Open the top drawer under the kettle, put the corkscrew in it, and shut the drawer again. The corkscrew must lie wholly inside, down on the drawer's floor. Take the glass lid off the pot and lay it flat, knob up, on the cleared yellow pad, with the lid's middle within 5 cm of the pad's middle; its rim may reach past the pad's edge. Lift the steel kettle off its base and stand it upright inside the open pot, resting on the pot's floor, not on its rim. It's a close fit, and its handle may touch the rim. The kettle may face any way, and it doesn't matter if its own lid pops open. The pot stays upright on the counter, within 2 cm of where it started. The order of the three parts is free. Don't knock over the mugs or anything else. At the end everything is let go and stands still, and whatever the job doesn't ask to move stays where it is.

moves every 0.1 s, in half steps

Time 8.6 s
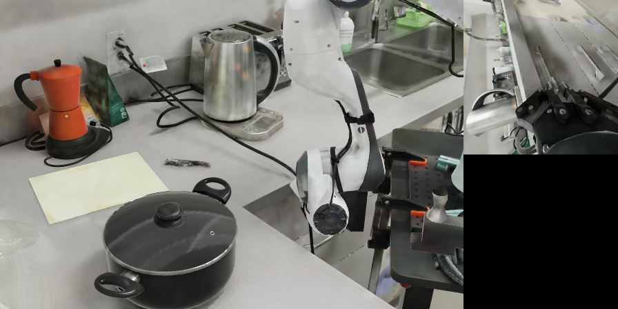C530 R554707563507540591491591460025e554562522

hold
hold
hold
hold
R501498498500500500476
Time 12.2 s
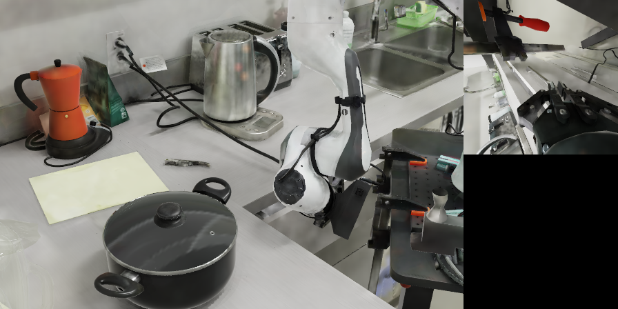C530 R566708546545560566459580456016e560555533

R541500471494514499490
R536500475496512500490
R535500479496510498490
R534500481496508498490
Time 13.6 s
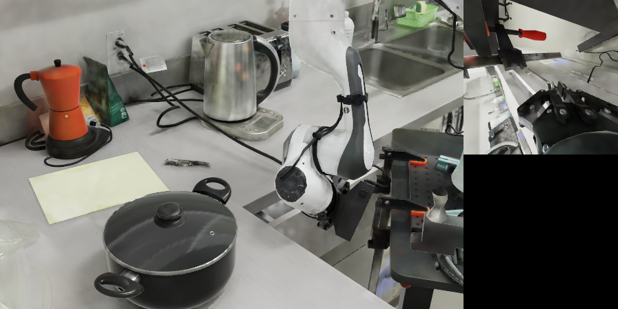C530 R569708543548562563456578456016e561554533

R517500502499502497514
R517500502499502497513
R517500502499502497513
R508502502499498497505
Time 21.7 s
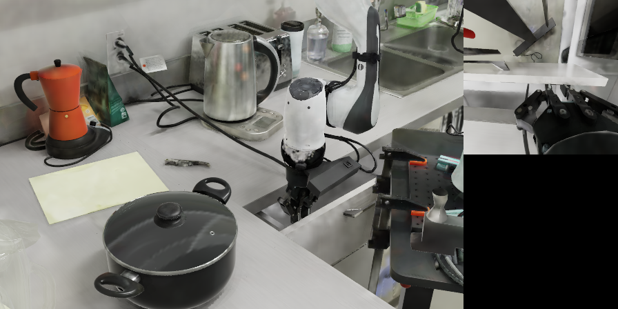C530 R539702522504600506425507435029e577538547

R517496479
R511498486
R503498493
hold
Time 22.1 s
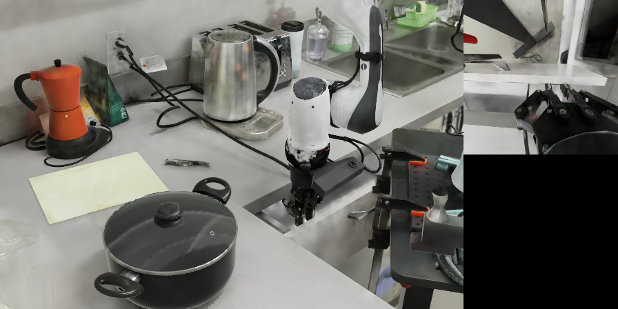C530 R541702520504600504425506434029e578538546

hold
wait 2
R495464502500500500516
R494428504500500500516
R486396511500498500514
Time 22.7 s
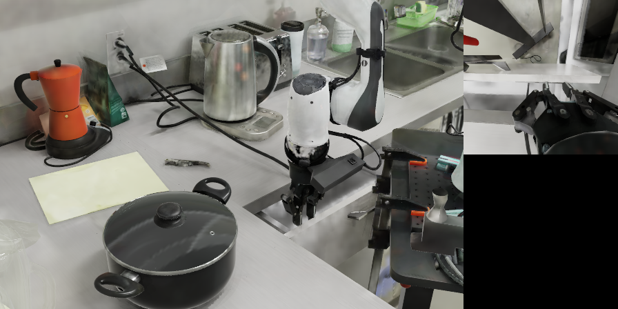C530 R541700519504600503424505435040e578536546

R481376522502494501500
R461394548502486501500
R447418568504478500500
R442446574503476499500
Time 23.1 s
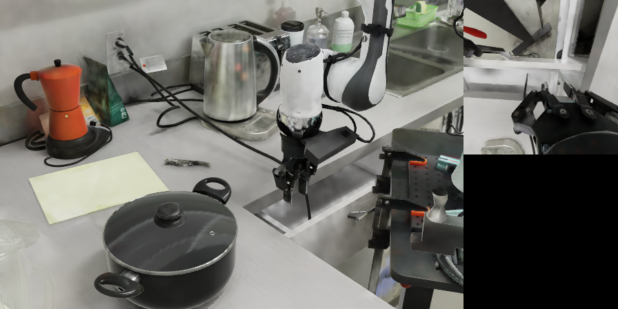C530 R534683522502600503428503431045e588523541

R434468572502472496500
R421480571501472498500
R412488571499470497500
R407492568499470497500
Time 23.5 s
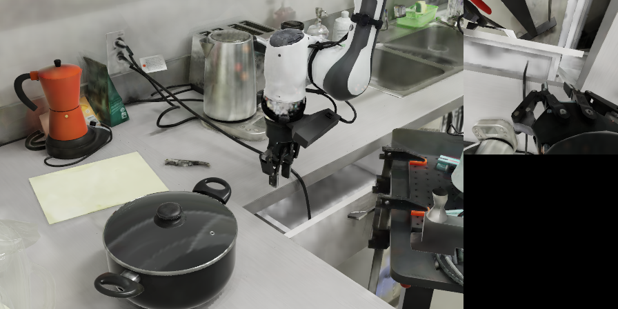C530 R525679530501600505438504422045e590522542

R403496566497470496500
R404500565495472496500
R401500566493472497500
R401500567493472497500
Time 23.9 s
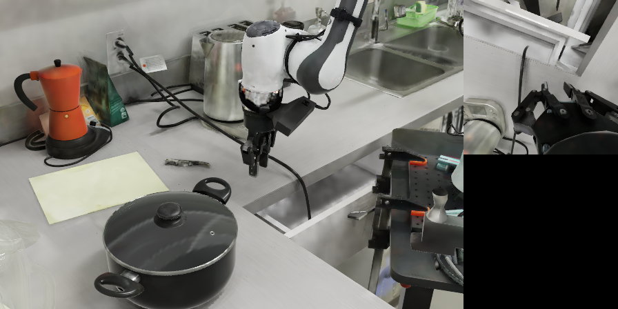C530 R513676538500600506450505414045e589526546

R403502566493474497500
R403502566493474497500
R403500566491472496500
R405500567491472496500
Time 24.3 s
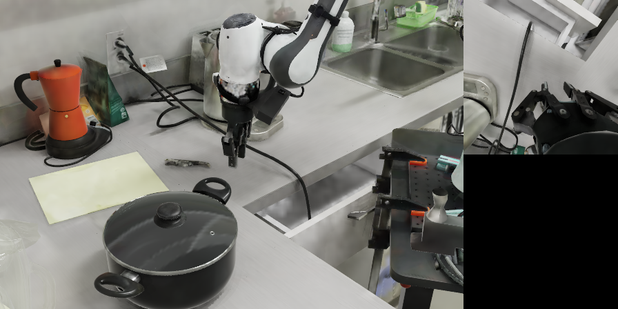C530 R500675545499600505463505407045e587531550

R404500569491474496500
R406500570491474496500
R412502566491476496500
R432506554491482496500
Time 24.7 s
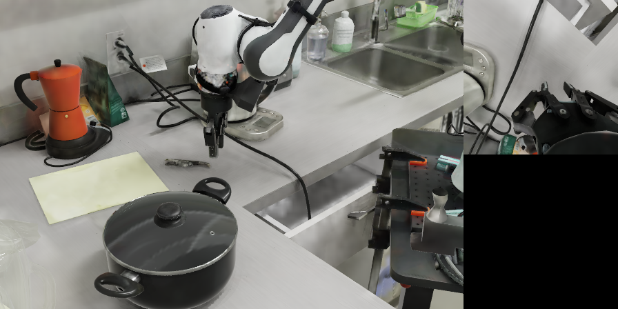C530 R488672553499600505475504403045e584537553

R442508547491484496500
R449510542491486496500
R453508542491488496500
R458506540494490495500
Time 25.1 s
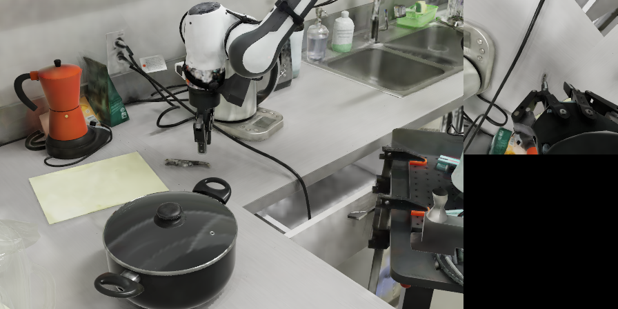C530 R482672556498600504483503402045e582542554

R466506539494490495500
R472508535494492495500
R475508532492494494500
R477508533492494494500
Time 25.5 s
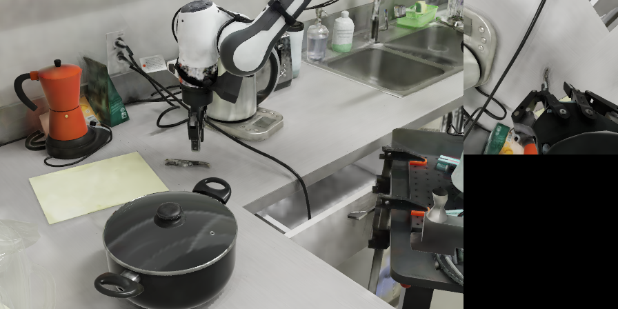C530 R478672558498600504487504401045e580544554

R480508532492494494500
R480508532493496497500
R486510529493498497500
R492510525494500495500
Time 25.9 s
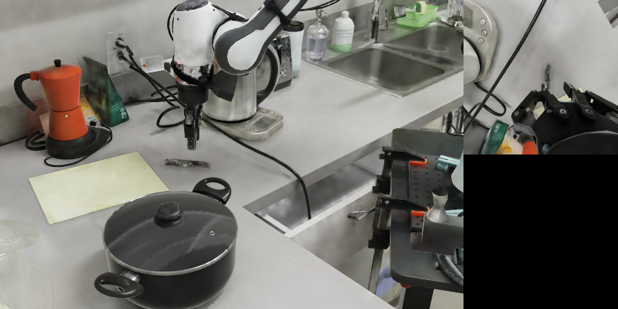C530 R475671559497600504489503401045e579546555

R497510525492500494500
R499510524492500494500
R499508524494500495500
R499510524494500495500
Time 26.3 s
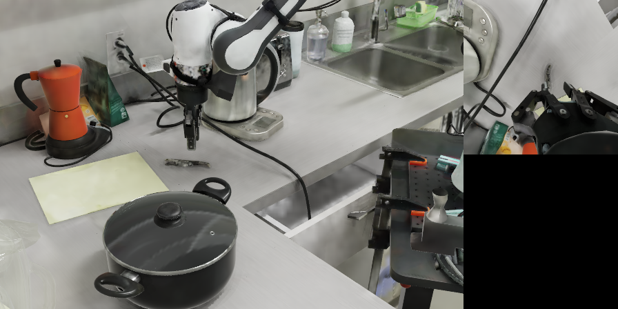C530 R475672560499600503489503401045e579547555

R498508521495500497500
R497504516
R497502510
R500500504
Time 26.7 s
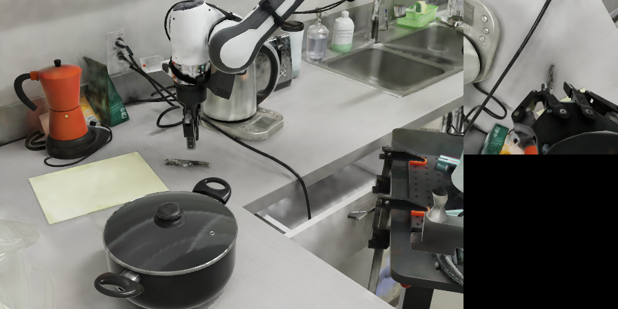C530 R475673562500600501489501401045e579549556

hold
R501496498
R501496498
R503496499
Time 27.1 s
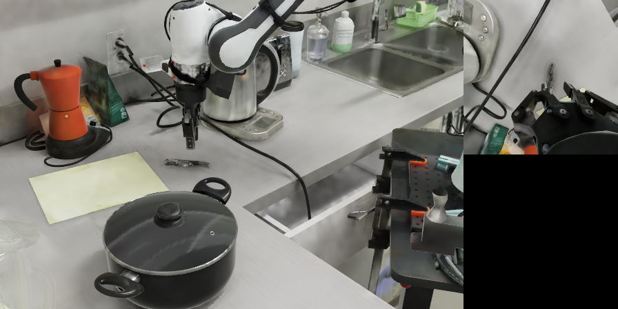C530 R474673562499600500489500401045e579549556

R504498500
R504498502
R504498502
R504498502
R504498502
R504498502
R504498500
R504498500
R504498500
R504498500
R504498500
R503522504501498498500
R500542504501496498500
R497552505501494498500
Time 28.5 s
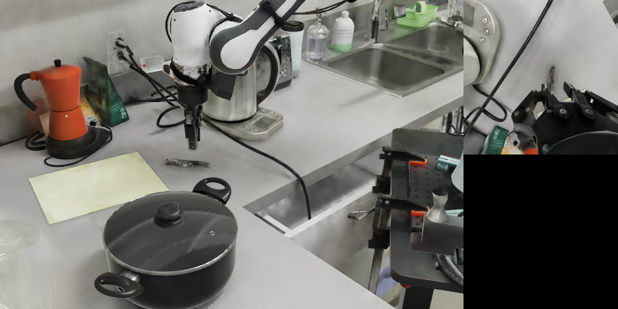C530 R476675563501600501490501401045e579550556

R490558502500492500500
R482558500499494502500
R475552501500494504500
R470548503501494507500
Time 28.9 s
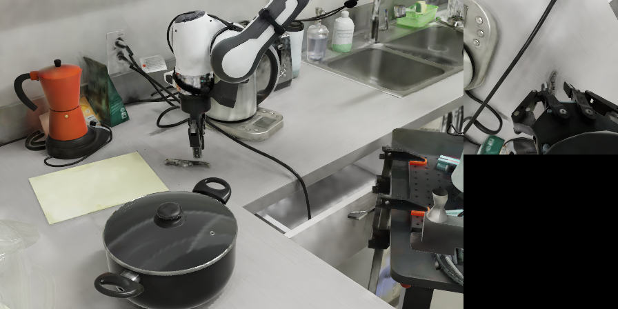C530 R478680563503600500492500400045e577552557

R467540504501496507500
R469536505501496507500
R469536505501496507500
R471538506502496505500
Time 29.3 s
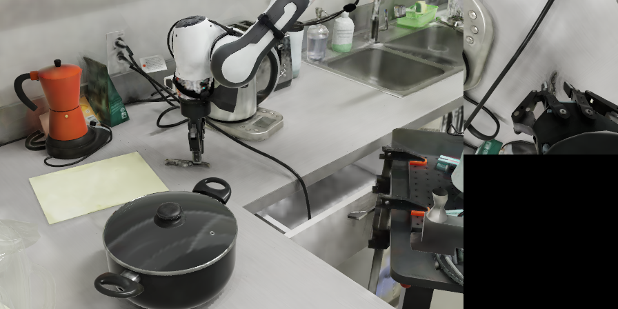C530 R478683563503600499492500400045e577554557

R471540506502496505500
R470536503502496505500
R470530503502496505500
R471524504503496508500
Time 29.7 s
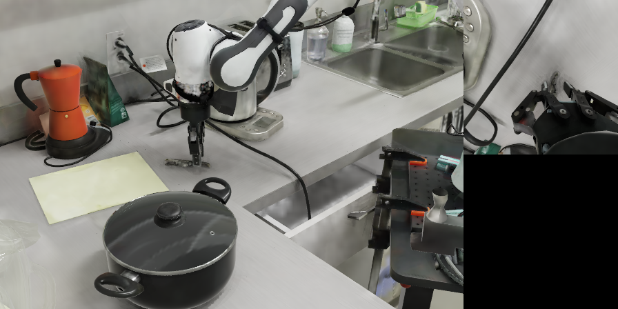C530 R478685563503600499492500400045e576556557

R471522504503498508500
R473520505502498505500
R476520504502498505500
R477520502
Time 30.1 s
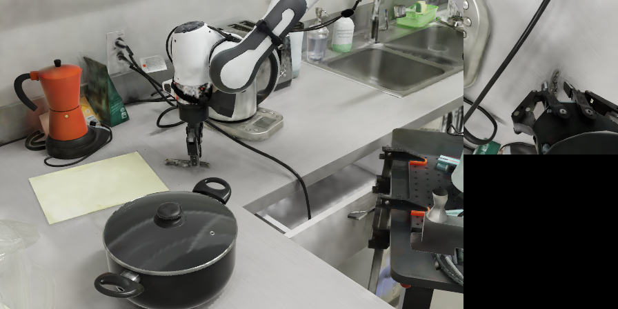C530 R476686563501600500493500400045e575557557

R484516501
R490508502
R495502502
R499496502
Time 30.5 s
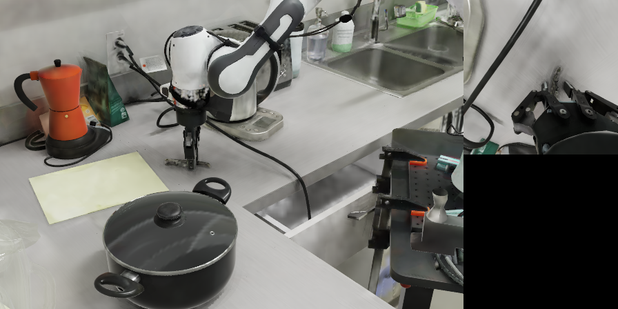C530 R474688563500600500493500400045e574560557

R502494501
R503496499
R504496497
R504496497
R505496498
R505496498
R504496500
R504496500
R504496500
R504496500
R504496500
R505496498
R505498498
R505498498
